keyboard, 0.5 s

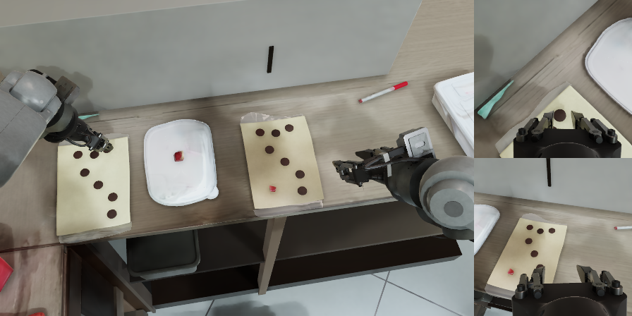R 219 761 418, -26 77 58, 92 0 40, 53. L -310 886 526, 19 94 28, 81 1 -58, 30. Camera 916, 0 88 48, 100 0 0

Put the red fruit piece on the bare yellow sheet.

L> d60 r10 s8 q12 z14
